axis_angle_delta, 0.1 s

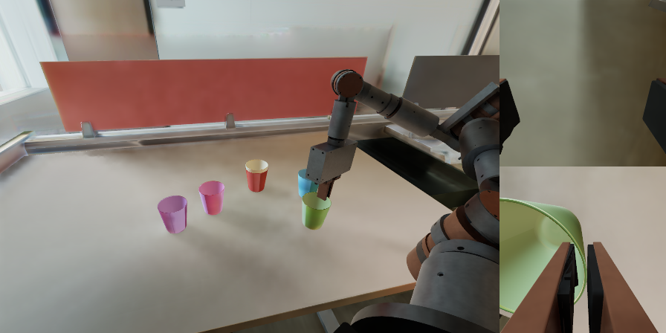R 439 -521 98, -1 9 -100, 6 -99 -9, 6. L 439 501 -473, 40 9 -91, 1 -100 -9, 72. Base. Head -36 29. Camera 129 -41 476, 70 -52 -48, -59 -81 0

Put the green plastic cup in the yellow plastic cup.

right position: 0.4 0.0 0.3; rotation: 0.27 0.08 -0.96 0.8; gripper: 0.0
left position: 0.0 0.0 0.0; rotation: 0.23 0.97 0.04 0.1; gripper: 7.1
base: 0.0 0.0 0.0
head: 0.1 -0.1
